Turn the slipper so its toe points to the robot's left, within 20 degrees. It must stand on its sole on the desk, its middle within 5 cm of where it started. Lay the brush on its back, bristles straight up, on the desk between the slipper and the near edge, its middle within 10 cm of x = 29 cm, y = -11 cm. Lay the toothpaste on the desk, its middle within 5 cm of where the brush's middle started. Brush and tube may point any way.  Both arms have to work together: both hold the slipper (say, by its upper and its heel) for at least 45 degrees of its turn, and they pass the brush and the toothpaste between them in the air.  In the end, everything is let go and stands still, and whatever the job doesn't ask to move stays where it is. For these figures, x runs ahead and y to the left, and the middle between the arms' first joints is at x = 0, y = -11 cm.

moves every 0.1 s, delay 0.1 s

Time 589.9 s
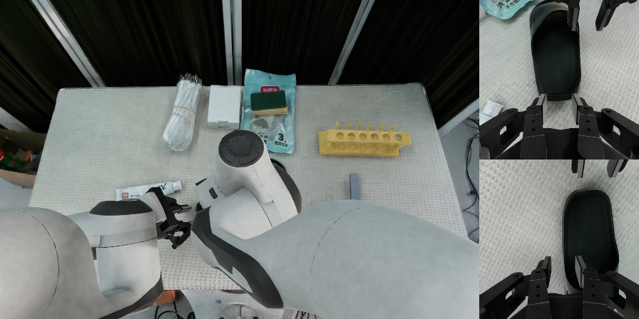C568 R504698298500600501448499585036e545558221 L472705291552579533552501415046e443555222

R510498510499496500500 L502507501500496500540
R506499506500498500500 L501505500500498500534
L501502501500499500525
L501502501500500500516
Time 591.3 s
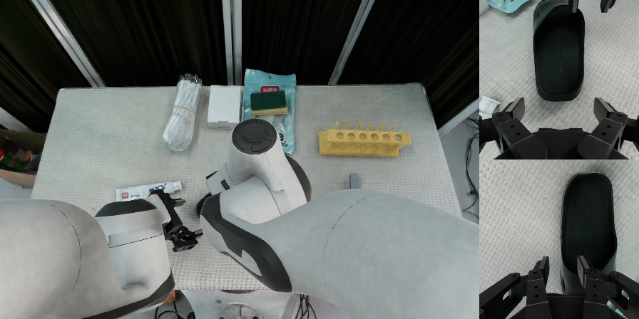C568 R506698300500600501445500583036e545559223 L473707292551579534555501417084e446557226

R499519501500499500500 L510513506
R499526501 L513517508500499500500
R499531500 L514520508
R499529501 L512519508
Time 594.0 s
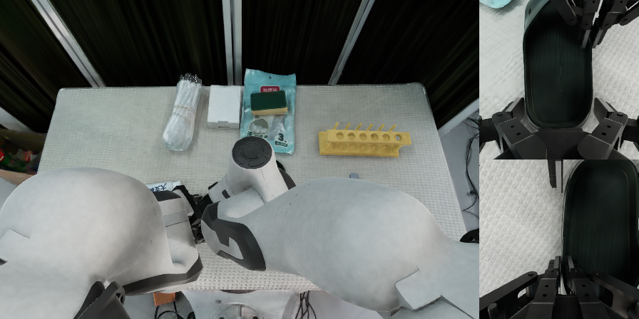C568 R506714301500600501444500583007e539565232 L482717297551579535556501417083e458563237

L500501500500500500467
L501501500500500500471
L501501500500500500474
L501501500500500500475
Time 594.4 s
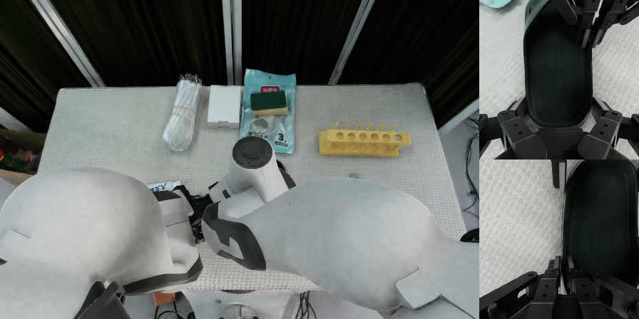C568 R506714301500600501444500583007e539565231 L482717297551579535556501417076e457563236

L500501500500500500475
R499493500 L500494500
R500487500 L500488500
R500471499 L500472500
R500461498 L501462499
R498465497500503500493 L499466501500504500490
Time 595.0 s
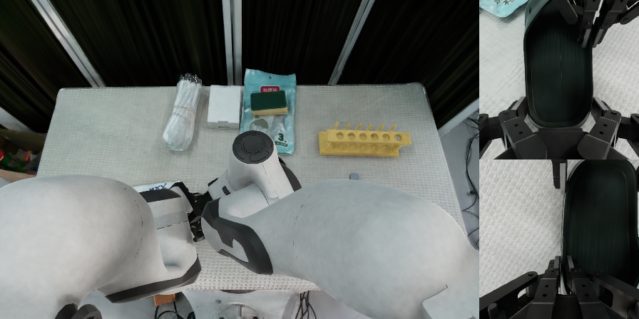C568 R506704301500600501444499583007e542562228 L482708298550579535556501417075e453560231

R496477497499507500493 L496478503500507500490
R491493497499515500493 L492494511499516500490
R488498498500522500493 L489498518499523500490
R483499501501531500493 L488500527498532499490
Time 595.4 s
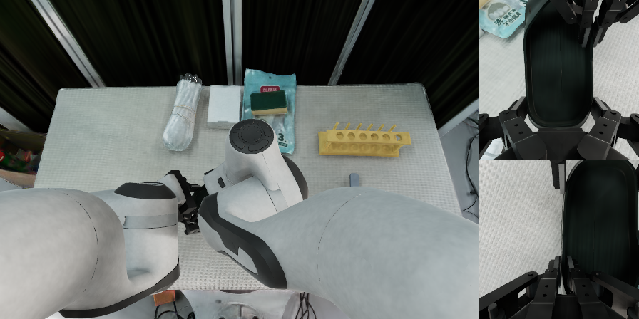C568 R504698300500600500463500593007e544559223 L479702302556579524537502407075e448558229

R481500502500536500493 L489501532499537500490
R480500506500538500493 L494501536498539500490
R482500509500537500493 L498500536498539500490
R486500510500532500493 L503500531499534500490
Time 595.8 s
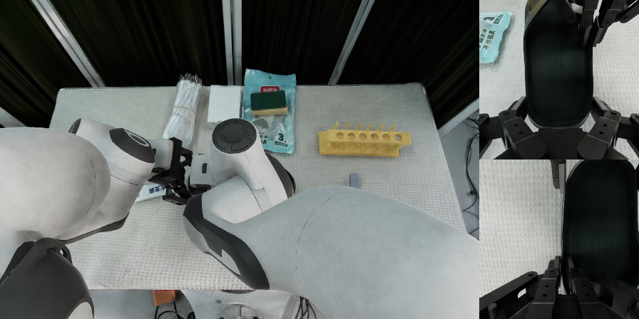C568 R495699302500600500524500597007e541561224 L477703317560579487476502403075e451566244

R488500510500526500493 L504500525499528500490
R493500507500518500493 L504500515499518500490
R495499506500511500493 L503499509499511500490
R497500504500504500493 L500499503500504500490
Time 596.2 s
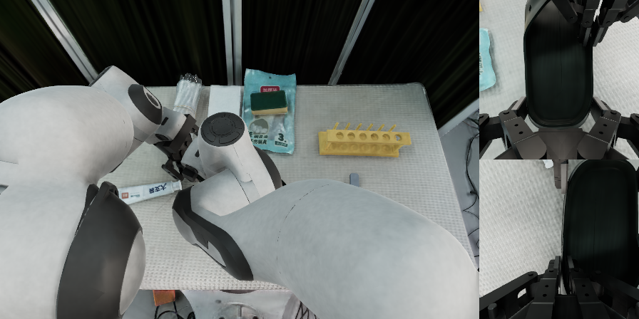C568 R493699304500600500546500589007e539562226 L479703324555579472454501411075e454573253

R498500503
R499500501 L499499498
hold
hold
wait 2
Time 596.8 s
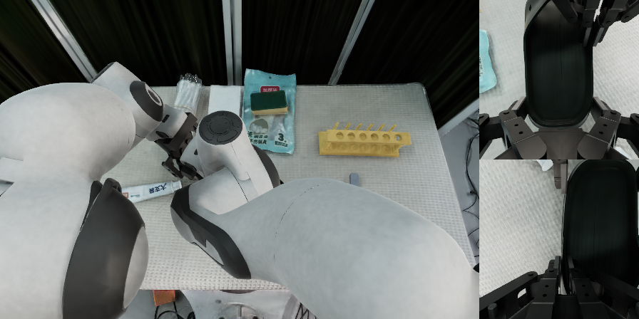C568 R492699304500600499546500589007e539562226 L479703324555579472454501411075e454573253

hold
hold
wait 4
L500499499499501500514
L500498499499501500510
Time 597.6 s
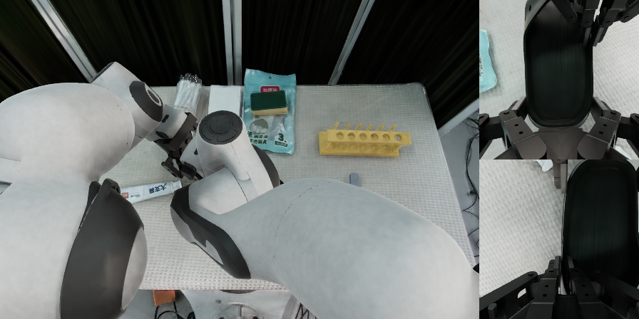C568 R492698304500600499546501589007e538562226 L479703324554579472453501412078e453573253

L496489501499500500510
L491481504
R500502501500507499493 L477471508
R497501501500513499493 L467468510499499500500
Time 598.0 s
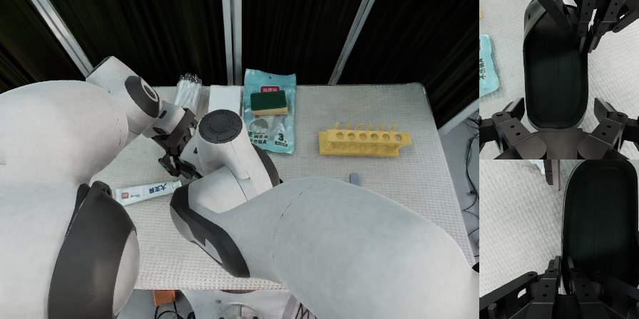C568 R492699305500600500549500587007e538563226 L476696324555579472453501412085e451571252

R492500505500523499493 L464476506493496499500
R491500508500531500493 L467484501487492499500
R492501512499538500493 L477492496478488498500
R493500513499542500493 L484491495473485497500
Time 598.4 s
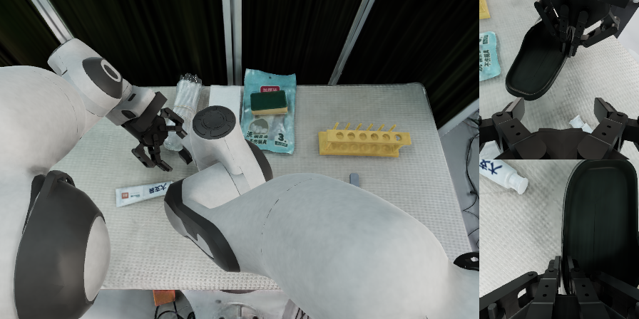C568 R489699309500600500586500550007e535565228 L463687323562569461466479408085e445573255

R496500514499543499493 L487488495469483496500
R498500513499543499493 L484488495467481496500
R503500513499543499493 L484487494466480495500
R505500513499544499493 L484488494466480496500
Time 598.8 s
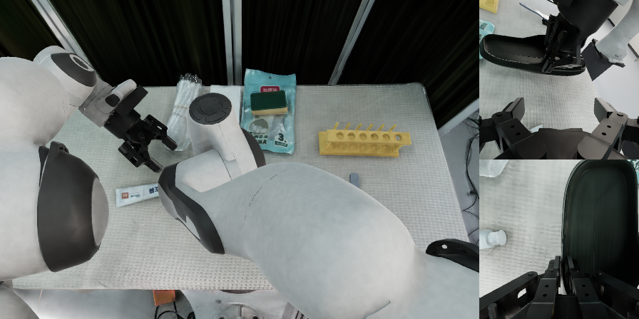C568 R488699315500600499600500495007e532567230 L458682320575546453485442420085e440579262

R509500510499544499493 L486488494467481496500
R510501508499543499493 L486487494467481496500
R514500505500543500493 L485488494467480496500
R515499504500543500493 L484489493467480496500
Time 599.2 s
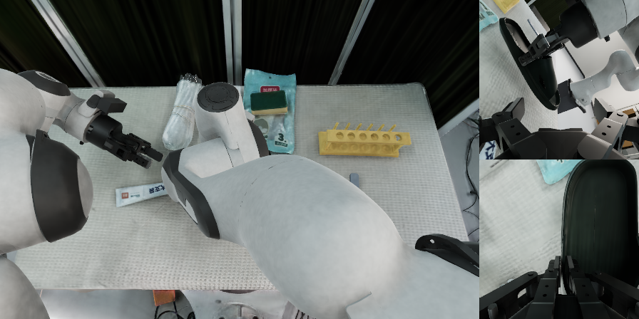C568 R492699320500600499576500435007e530568230 L453677316590518460499410456085e432584266

R517500499499543500493 L487490494470482497500
R518500496499543499493 L489491495473484497500
R517502493499539499493 L492493498481488498500
R515504491500535500493 L493495499488492499500
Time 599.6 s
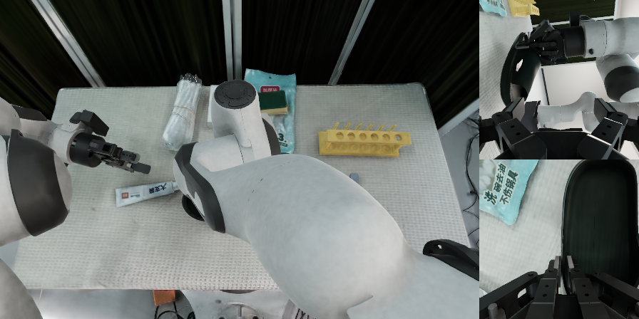C568 R500699320499600499516499401007e530568230 L448673313598501479500400496085e427584265

R510511491500525500493 L496498501495496501500
R508516492500516500493 L498500502
R503522495499508500493 L498501502
R501525498 L498502502
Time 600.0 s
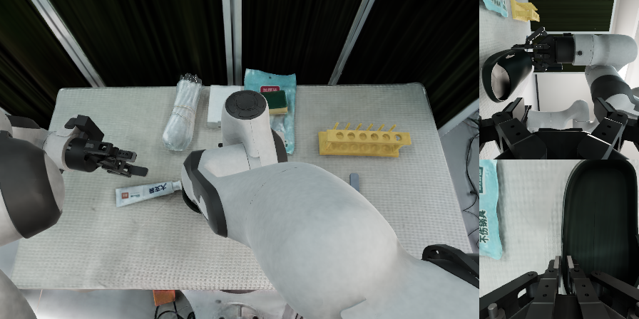C568 R503705317499600499496499400007e528569230 L448672313598500481500400499085e427583265

R500523499 L498502502
R499519500 L498501502
R499511499 L499501501
R499508498
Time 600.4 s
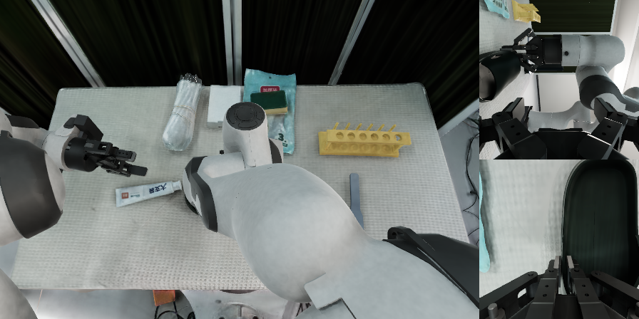C568 R503713317500600499496499400007e525572233 L447672313598501481501400499085e427583265

R500503498
R500502498
R500501498
hold
hold
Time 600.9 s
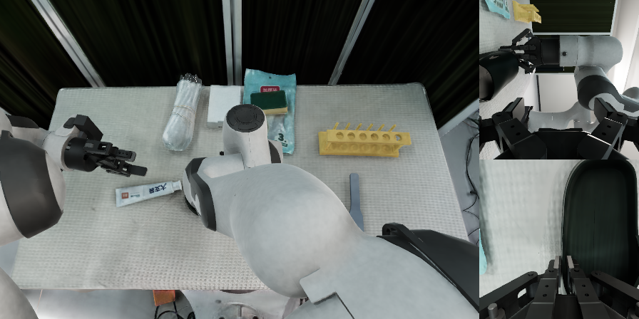C568 R503713317499600499496499400007e525573234 L447673313598501481501400499085e427583265

hold
R500500499500501500535
R500499499500500500535
R500496499500500500533
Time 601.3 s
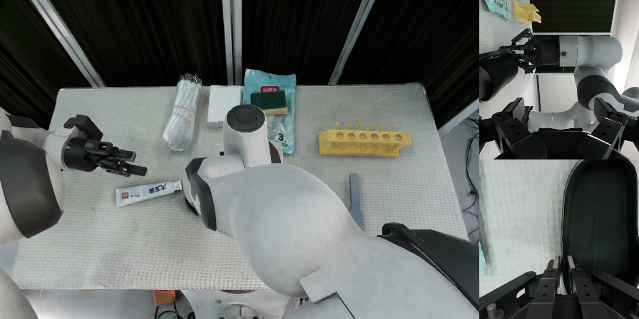C568 R503713317499600499496499400022e525572233 L447673313598501481501400499085e427583265

R500492501501500500524
R501478500500500500515
R502467500500500499506
R503463499500499499500
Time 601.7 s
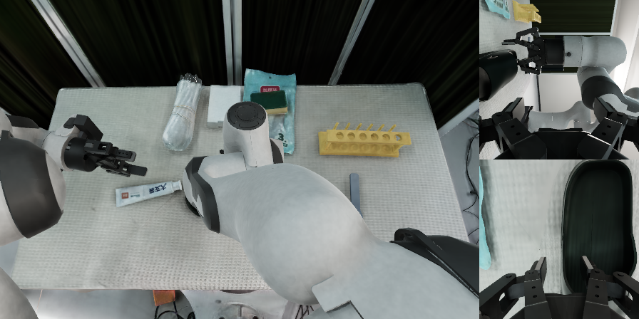C568 R503706317498600499496499400042e528570231 L447673313598501481501400499085e427583265

R506471499500498499500
R519488496500491499500
R530497496500484499500
R548503492500475500500
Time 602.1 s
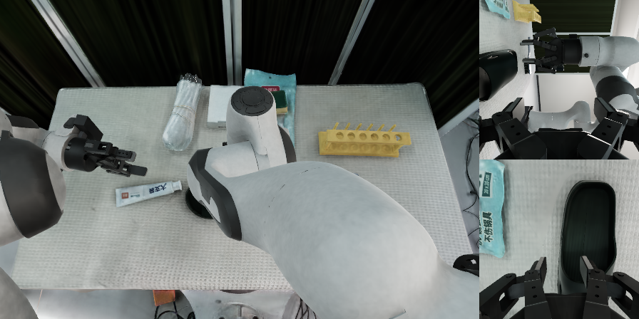C568 R512699316500600499515499401042e537563227 L447673313598501481501400499085e427583265

R558503491500468500500
R566503489500465501500
R568503489501463501500
R568504489501462500500
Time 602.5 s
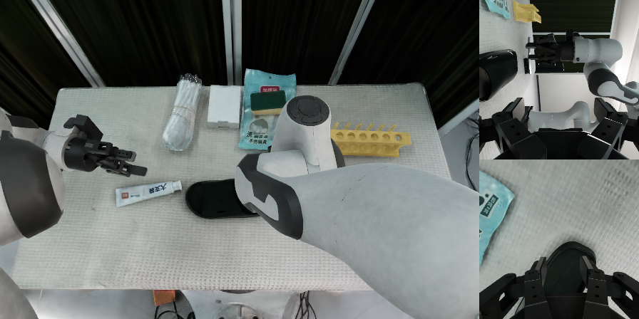C568 R535700312499600499558499419042e546560226 L447673313598501481501400499085e427583265

R568505489501462500500
R566504490500462500500
R566504490500463500500
R541502494500478500500
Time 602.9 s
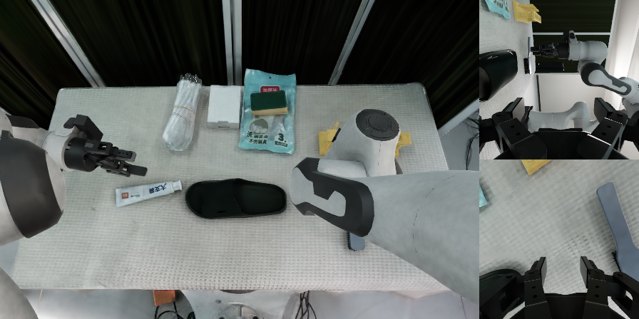C568 R563702307500600499593499462042e556558225 L447673313598501481501400499085e427583265

R531501495500483501500
R530501496500477500500
R535502495500483500500
R526502496500490500500
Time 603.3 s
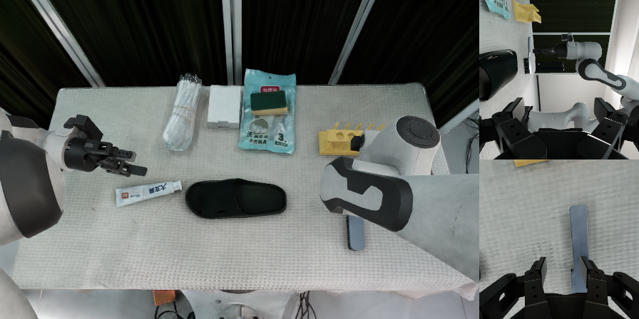C568 R578703304500600499599500488042e560558225 L447673313598501481501400499085e427583265

R503501500500495500500
hold
hold
hold
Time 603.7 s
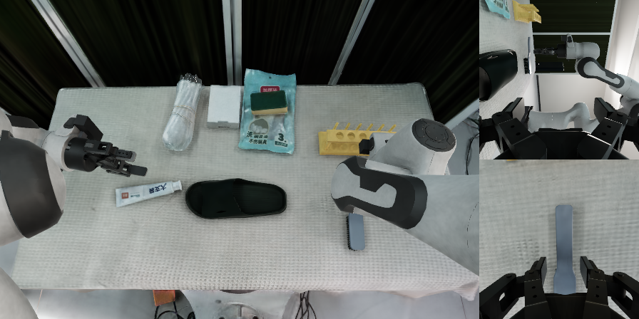C568 R578703304500600499600500492042e561559226 L447673313598501481501400499085e427583265

R501503501
R502506502
R502514503
R501519503
R500522502
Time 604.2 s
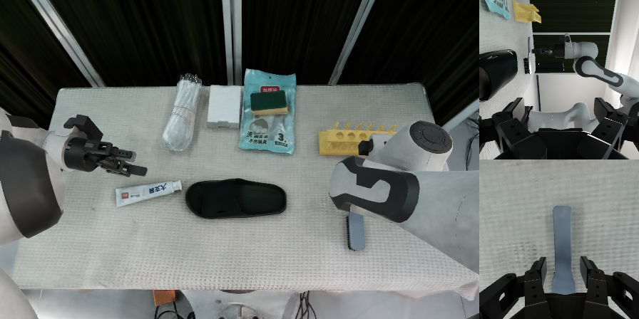C568 R579709304501600499600499492042e559561231 L447673313598501481501400499085e427583265

R500521502
R500514502
R500509501
R499503501
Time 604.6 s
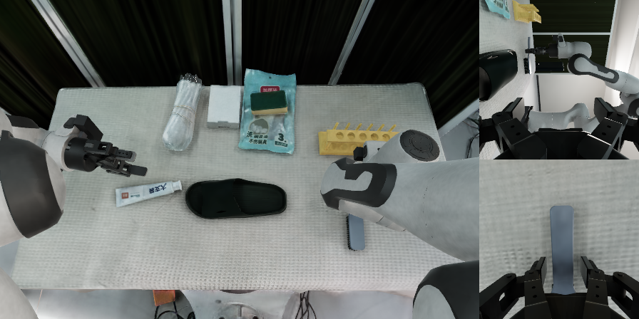C568 R579715304500600499600499492042e558563236 L447673313598501481501400499085e427583265

hold
hold
hold
hold
R500499501500499500460 L500500500499500500475
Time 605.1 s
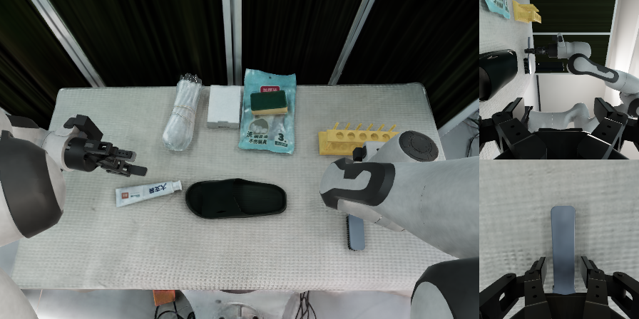C568 R579715304500600499600500492042e558564236 L447673313598501481501400499085e427583265

R500498500500499500460 L500500500499500500475
R500499500500500500461 L500500500500500500479
R500499499500500500471 L500499501500500500488
R500492499500500500476
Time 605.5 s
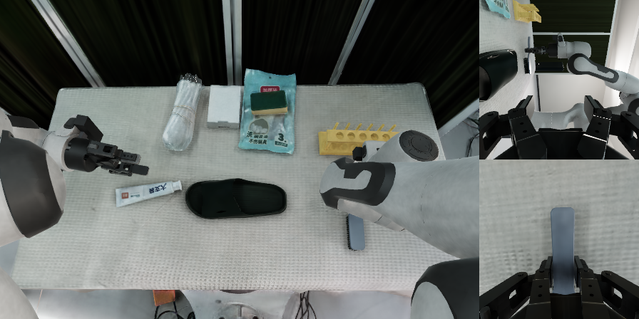C568 R579715305500600499600500493024e558563235 L447673313598501481501400499060e427583265

R500485499500500500476
R499470499500500501476
R497461499500500502490
R486462501501501509490
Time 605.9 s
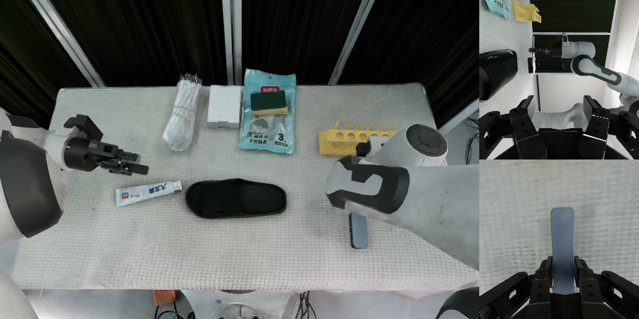C568 R578702305497600500600503492024e561559227 L447673313598501481501400499059e427583265

R476470502501501516490
R460479507503501527490
R450480511504501533490
R441477513505502539490 L504500499
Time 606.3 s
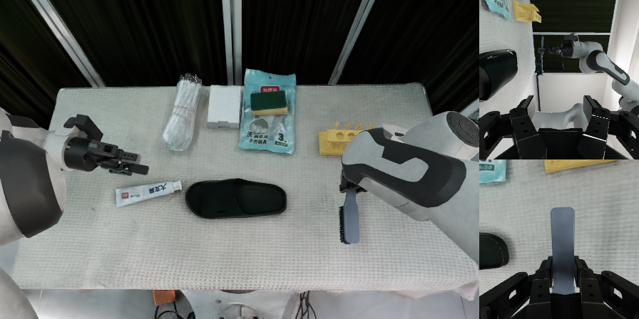C568 R560692308459591505591541491024e563557222 L447672313598501481501400499059e427583264

R441477513505502540490 L508500498
R442478513506502541490 L521500496
R442478514506502540490 L531501495
R442477514506502540490 L546501492
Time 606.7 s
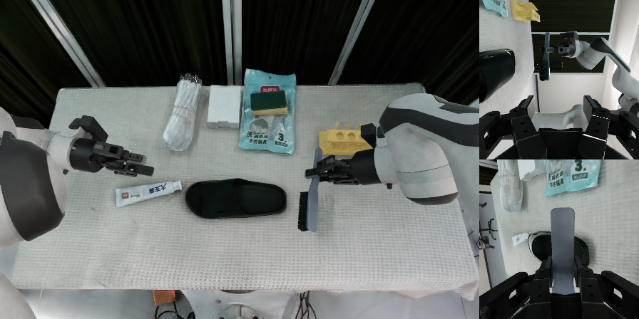C568 R538683312419558512557582493024e564560228 L454672312598500481500400499059e430581263

R442476514505502539490 L552501491
R451481512504502534490 L555501490
R459484510504502529490 L554501490
R473487507503501519490 L553501490
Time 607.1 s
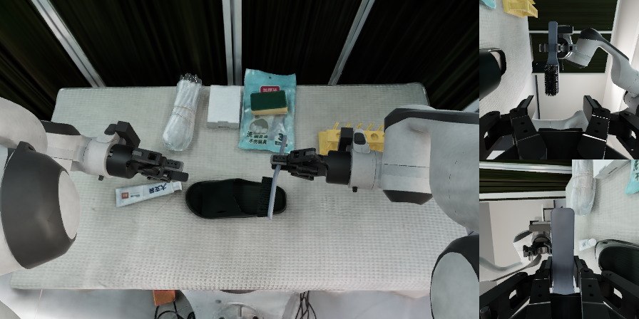C568 R516674317402507517507600499024e563567242 L479672307598500481500400500059e438575257

R484491504502501512490 L554501490
R495495503500500504490 L554501491
R499497501 L554501491
L546501492
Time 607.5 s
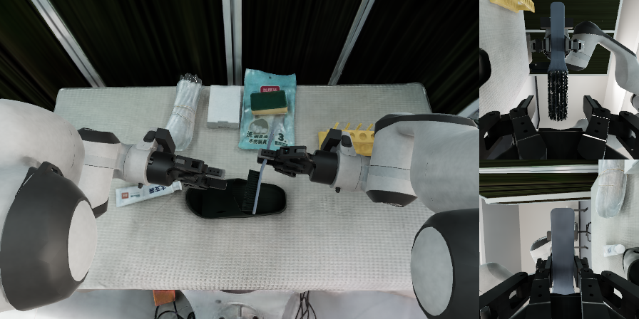C568 R513672318402500518500600500024e563570246 L499672303598500481500400500059e444571253

L539500493
L523500496
L515501498
L505501499
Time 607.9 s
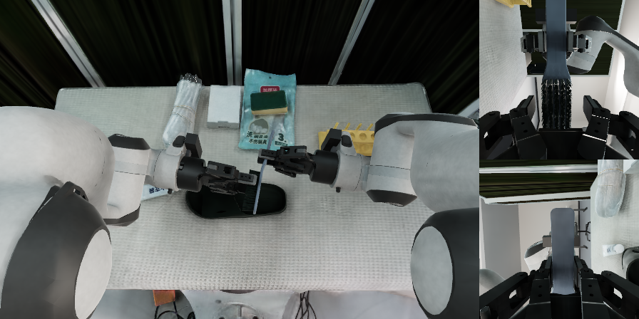C568 R513672318402500518500600500024e563570246 L511672301598501481501400500059e448570251

hold
hold
hold
hold
L499502501500500500460
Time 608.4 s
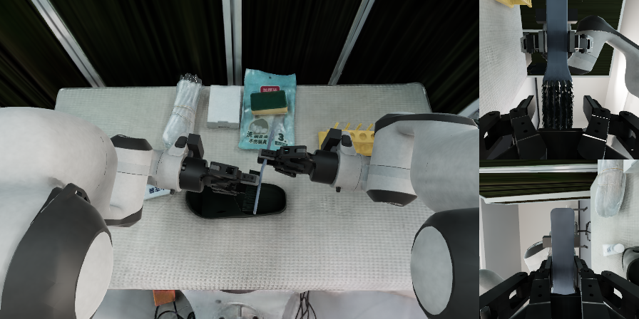C568 R513672318402500517500600500024e563570246 L511672301598501481501400500059e448570251

L498503501500500500460
L498503501500500500460
L499502501500500500460
L500501501501501500464
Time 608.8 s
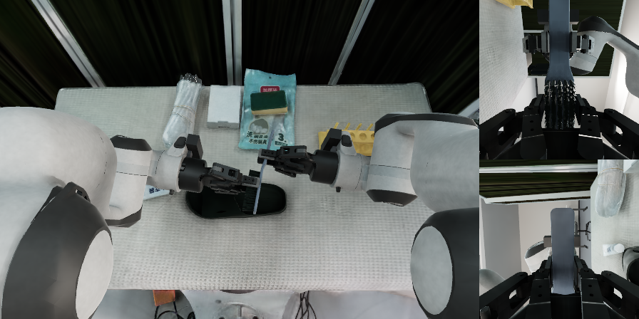C568 R513672318402500517500600500024e563570246 L511673301598501481501400500036e448570251

L500501501501501500464
L500501500500501500464
hold
hold
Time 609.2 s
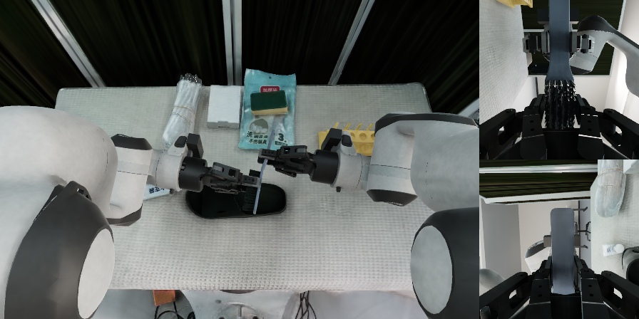C568 R513673318402500517500600499024e563570246 L511673301598501481501400499036e448570251

R500499499500500500536
R500499499500500500536
R507499498500500500536
R515501498501501500528
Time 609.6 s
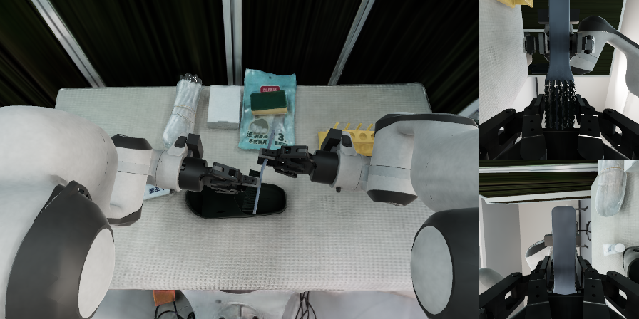C568 R515672318402500517500600499045e565570246 L511673301598501481501400499036e448570252

R533501495501501500519 L499500499501500500490
R545500492500500500510 L499501499502501501490
R549500491 L498505494506505505490
R544500493 L498509490511508510490
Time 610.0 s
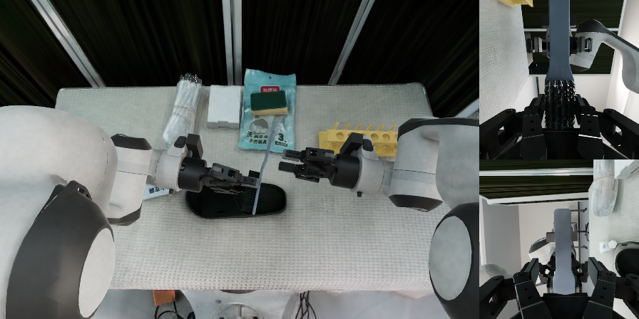C568 R530672315402500518500600500060e568570246 L510674300597504478503400495036e448569250

R527502496 L496514484517512516490
R515502498 L494517479522516520490
R504501499 L492521476525518523490
L492521476526519523490
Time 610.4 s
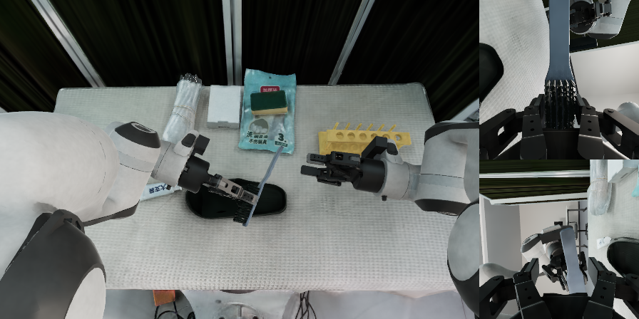C568 R538672313402500518500600499060e572571246 L508683292582544463527414457036e449563239

L492523474526519523490
L492523474526519524490
L492523476527518524490
L491521476527519524490
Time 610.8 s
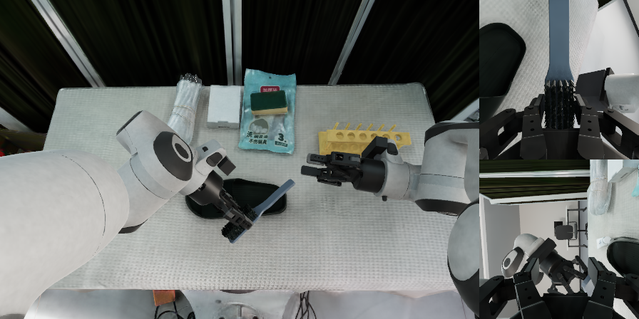C568 R538672313402500518500600499060e572571246 L505691283554577466533444424036e448557226

L490522476527519523490
L490522477527518524490
L491522481523515521490
L492522484520513517490
